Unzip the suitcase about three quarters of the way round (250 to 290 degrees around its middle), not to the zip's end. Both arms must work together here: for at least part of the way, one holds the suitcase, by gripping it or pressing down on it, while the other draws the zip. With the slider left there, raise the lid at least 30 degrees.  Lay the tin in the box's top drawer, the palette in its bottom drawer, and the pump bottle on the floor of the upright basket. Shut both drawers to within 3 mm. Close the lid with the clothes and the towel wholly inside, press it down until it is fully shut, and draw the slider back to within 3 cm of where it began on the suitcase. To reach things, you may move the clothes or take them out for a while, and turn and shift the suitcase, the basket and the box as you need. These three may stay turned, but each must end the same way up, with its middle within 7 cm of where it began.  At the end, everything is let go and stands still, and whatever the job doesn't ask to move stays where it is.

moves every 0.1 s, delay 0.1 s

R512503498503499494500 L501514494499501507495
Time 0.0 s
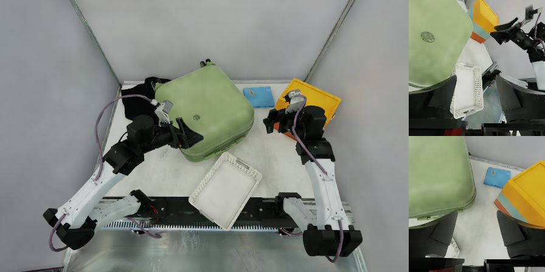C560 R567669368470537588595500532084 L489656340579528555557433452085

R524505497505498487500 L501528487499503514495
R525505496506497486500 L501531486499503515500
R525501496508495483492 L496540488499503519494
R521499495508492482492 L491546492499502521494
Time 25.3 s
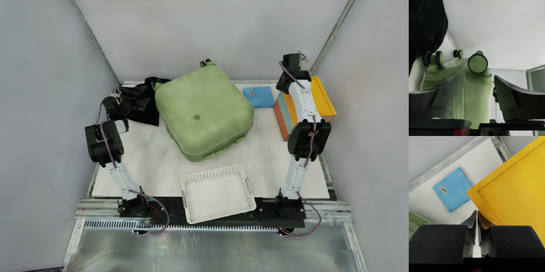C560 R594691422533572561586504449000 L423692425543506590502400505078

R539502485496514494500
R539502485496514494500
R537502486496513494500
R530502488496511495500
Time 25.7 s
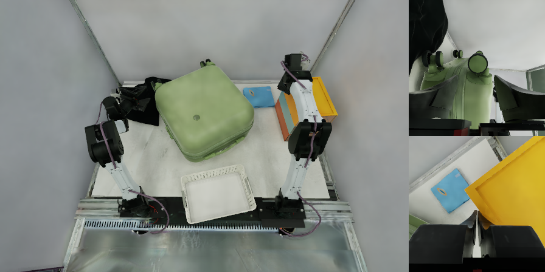C560 R598691421536572559583503445000 L423692425543506590502400505078

R518501491497507496500
R506500496498503497500
R497499499
R494498502
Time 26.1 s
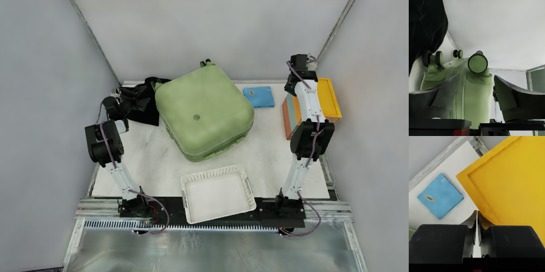C560 R605692418544572553578498437000 L423692425543506590502400505078

R493498503
R493498503
R493498503
R493498503
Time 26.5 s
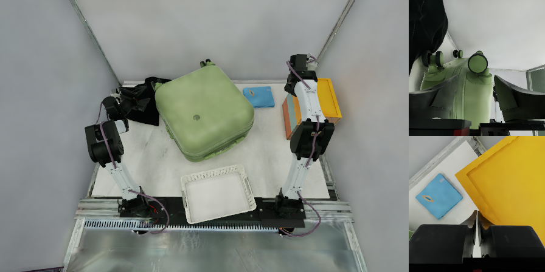C560 R606692418545572552577497437000 L423692425543506590502400505078

R494498503
R496498503
R496498503
R496498503
R496498503
R496498503
R496498503
R496499503
R496499503
R496500502
R496500502
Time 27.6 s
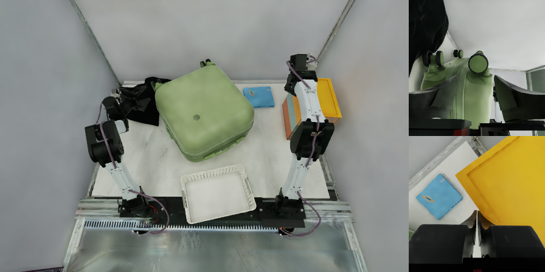C560 R606691418545572552578497437000 L423693425543506590502400506078

R497500502
R498500502
hold
hold
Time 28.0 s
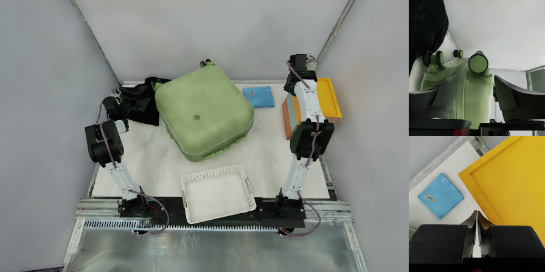C560 R605691418544572553578498438000 L423693425543506590502400506078

hold
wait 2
L506500508
L512500516
R490494493502493499500 L516500524
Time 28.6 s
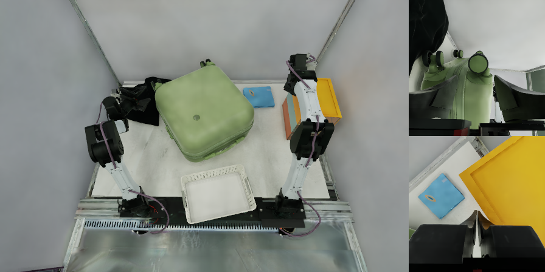C560 R605691418544572554578498438000 L423693425543506590502400506078

R480487487504485497500 L520499529
R473487474506480497500 L519499528
R471479466509478497500 L515498526
R478475471512481497500 L510498521
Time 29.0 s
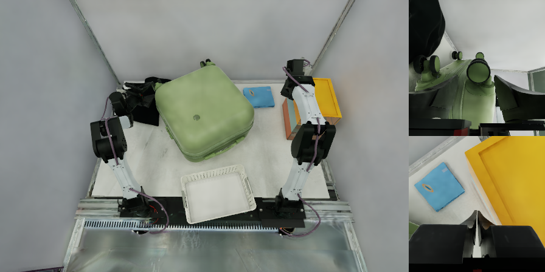C560 R599694413538573557585496448000 L429693432545506589502400506078

R478478474513482498500 L506498515
R475488474511481498500 L504498510
R475497476508482498500 L502498507
R471498474507482499500 L502498506
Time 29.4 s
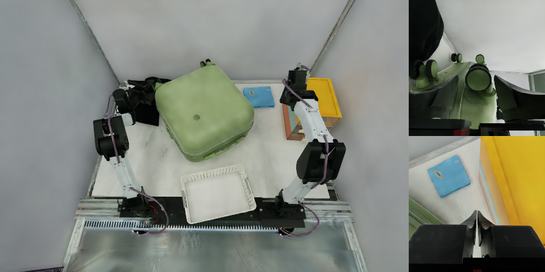C560 R592690401527566570594499466000 L431694436543507590502400506078

R469496475509482500500 L502498505
R470498474508482501500 L503497505
R468499472508481501500 L503497505
R467499472508481501500 L503496505
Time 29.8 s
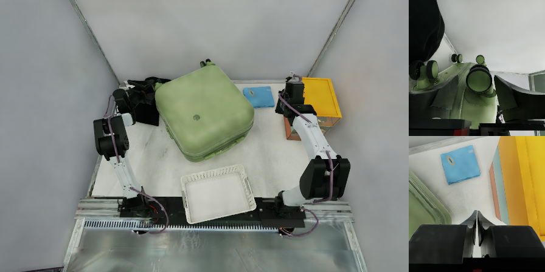C560 R584690394516562577598500480000 L431694436543507590502400507078

R468502473507482501500 L502497504
R466504472507481501500 L501498502
R466504472507481502500
R468505473507483502500
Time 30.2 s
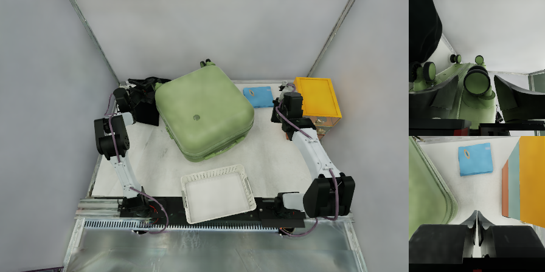C560 R575691386502558582600502497000 L431693437543506590502400506078

R467505472507482502500
R466505471507481501500
R469506473506482501500
R467506471506481501500
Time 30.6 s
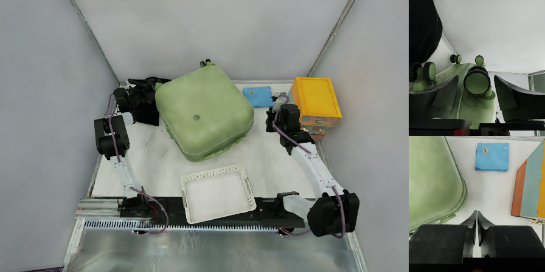C560 R565692377487553584599503514000 L431693437543506590502400506078

R466507471506481502500
R469508472505483501500
R468508471505482502500
R467507471506482502500
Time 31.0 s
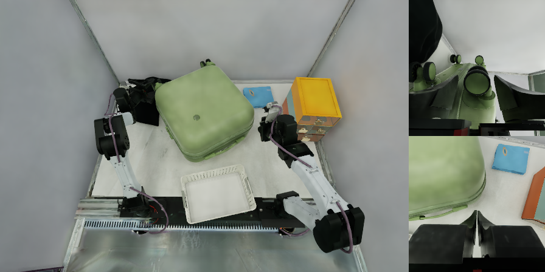C560 R555693368471548583595502532000 L431693437543506590502400506078

R469508473505483501500
R467507476506480501500
R466506480506479501500
R476507487505484501500
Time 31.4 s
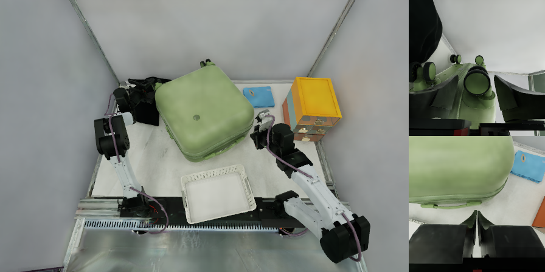C560 R546693361456543579588501548000 L431693437543506590502400506078

R476509496503489501500
R479508505502494501500
R480508508501496501500
R486511510
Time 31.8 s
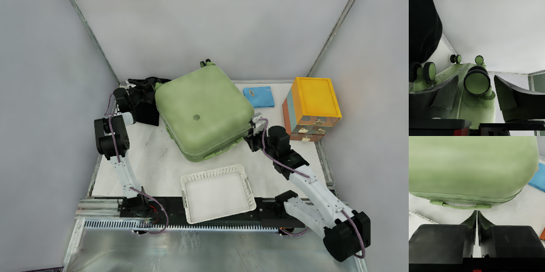C560 R537695360446541573580500559000 L431693437543506590502400506078

R492510510
R494506509503501502500
R494508508
R495511506
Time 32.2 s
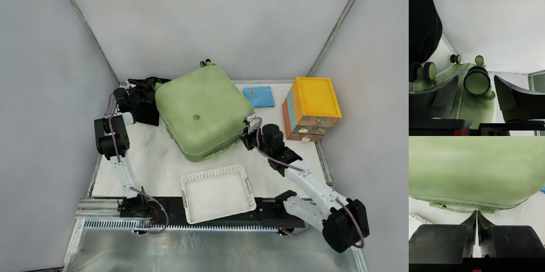C560 R534697362445540573580500560000 L431693437543506590502400506078

R496513505
R496513505
R497512504
R499510503
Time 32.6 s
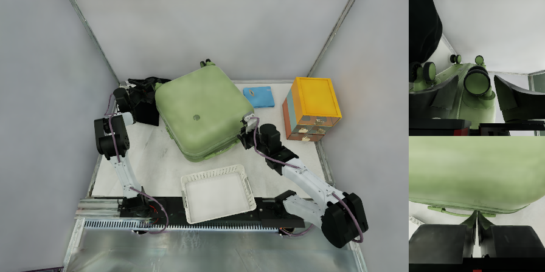C560 R532698365445539573580499561000 L431693437543506590502400506078

R501509501
R502508499
R502509499
R502510498498502500500
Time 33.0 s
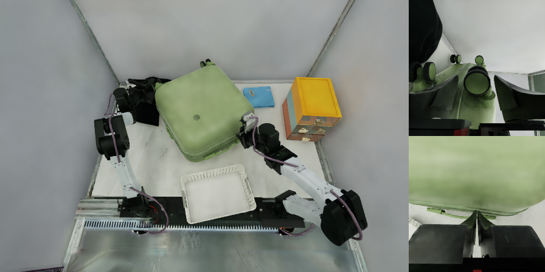C560 R532698365444538574580499561000 L431693437543506590502400506078

R503510498498502500500
R502509498498502500500
R501505499
hold
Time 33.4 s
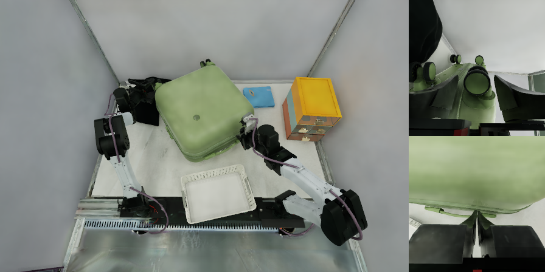C560 R532701365446540574580499559000 L431693437543506590502400506078

hold
L500500500500500501460
L500500500500500501460
L500500500500500501460
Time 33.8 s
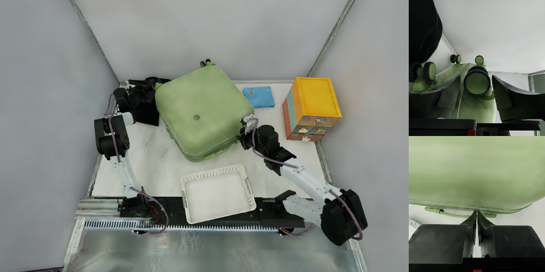C560 R532700365446539575581500559000 L431693437543506590501400506061

L500501499500500501460
L500501499500500501460
L500501499500500501460
hold
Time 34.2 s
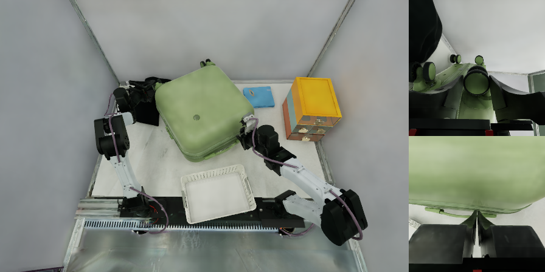C560 R532700365446539575581500559000 L431693437543506590501400506055

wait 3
R504496510502498501500 L504501485499505500490
R507492521504496502500 L508502470498511500490
R508491523505495502500 L509502467498512500490
R508484525508493502500 L517503454497517500490
R505472526512490503500 L524503445497523499490
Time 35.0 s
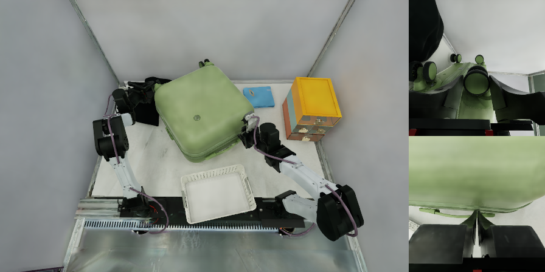C560 R535705368445542572580502560000 L430693434542507590502400507055

R503467526514490504500 L529503443497525499490
R505466528514489504500 L528503438497527498490
R505466529514488504500 L528502436498527499490
R506467532514486504500 L530502430498528499490
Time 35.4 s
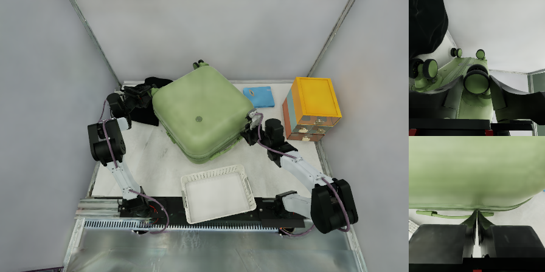C560 R538706372441541569577504564000 L426693427543509590502400509055

R506468533514486503500 L531501427498529499490
R504468533514485503500 L533501426499530499490
R502468532514484503500 L536501426500531499490
R498468525514486503500 L538500438501529499490
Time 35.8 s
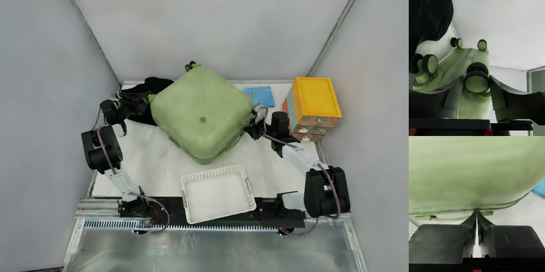C560 R543706379435540564572506569000 L424693415546512588501401513055

R497468525514486503500 L540500438502530500490
R496470526513486504500 L541499436502530500490
R496471532512484504500 L542499429503531500490
R495471526512486504500 L543499437503531500490
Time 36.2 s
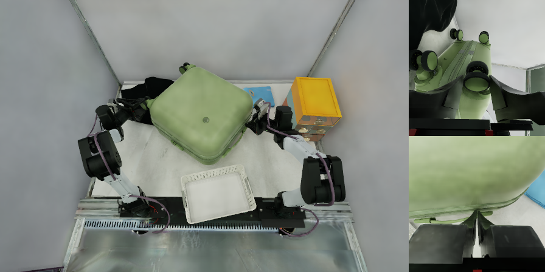C560 R545706385430538560567507574000 L423693406548514587500401516055

R493472525512486504500 L544499437504532500490
R491473523511485504500 L546498437504532500490
R490473520510486504500 L545499441505531499490
R489474522510485504500 L547498437505531499490
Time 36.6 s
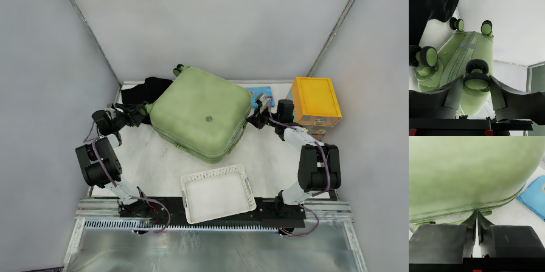C560 R547706392426536557563507577000 L423693397550516585501402518055

R487475521509484505500 L548498436506532499490
R487475517509485505500 L548498441506531500490
R485476519509484506500 L550497437507532500490
R483477518508483506500 L551497437508533500490
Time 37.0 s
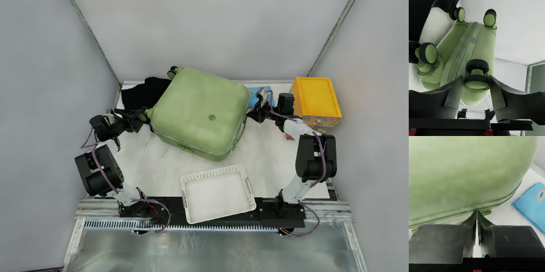C560 R548706399423535554559507580000 L424693390551519584500402521055

R482477514507484506500 L550497442509532500490
R480478515507483506500 L552497439509533500490
R477479513506482506500 L553496438509532500490
R477479508505482507500 L551496443510531500490
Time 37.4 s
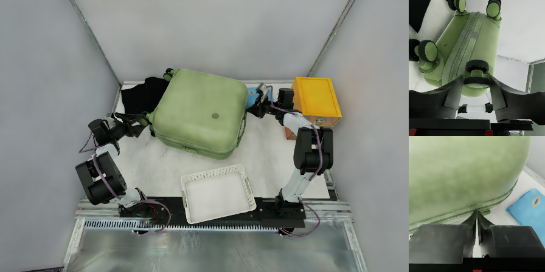C560 R548705406421533551556506583000 L426693383553520582501403523055

R474480510505481507500 L553496440510532499490
R471481507504480508500 L553496441509531499490
R470481502503481508500 L550496447509530499490
R467482503502480509500 L551496444509530498490
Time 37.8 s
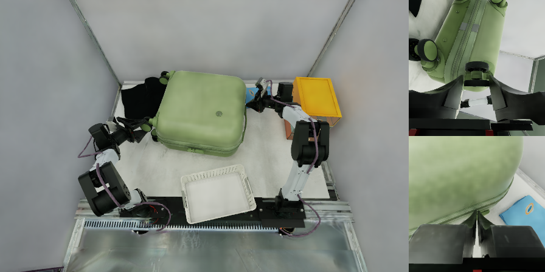C560 R548705414418532548552504585000 L430693375556522580505403523055

R463482502501478509500 L551496445509529498490
R459482507500476510500 L553496442509529499490
R452483509500476510500 L552496443509528499490
R446484507499476510500 L548496447508527498490
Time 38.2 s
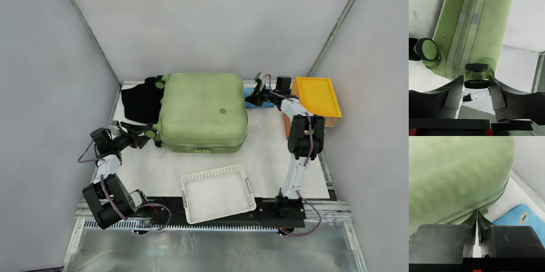C560 R547705424415529543546504589000 L437693365562523575509403523055

R441485503499476510500 L543496454507525498490
R440486497498476510500 L538496460506522497490
R441486490497476510500 L533496465505519497490
R447486481495478509500 L527496472505516497490
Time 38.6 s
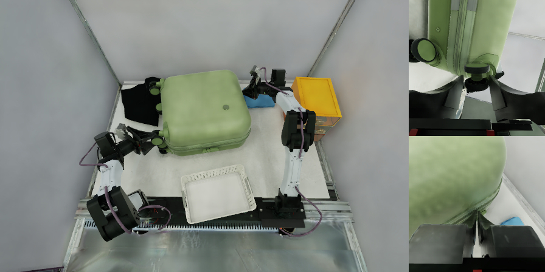C560 R542705433412527539541501591000 L443693358568523569513403520054

R448487477494479509500 L524496475505515497490
R449487475494479509500 L522496478505514497490
R448487476494479509500 L522496479505513497490
R448488475495479509500 L522496480505513497490
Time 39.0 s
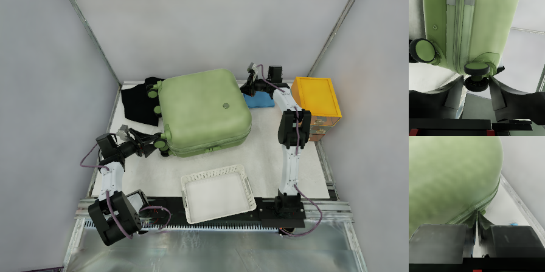C560 R539704437411526537538502592000 L445693355571524567514403520054

R449488474495480509500 L521496481504512497490
R449488473494480508500 L520496482504512497490
R449488473494479508500 L519496483504511497490
R449489472493480508500 L518496484504510498490
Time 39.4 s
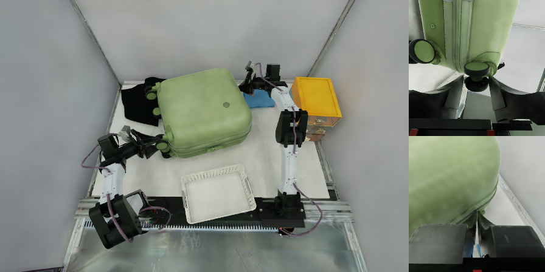C560 R537704440410525535536501593000 L447693353572523565515403518054

R452489468494480508500 L515496485503509497490
R454489465493481508500 L513496487503509497490
R455489465493481508500 L512495489503509497490
R456489465493482508500 L512496489503508497490
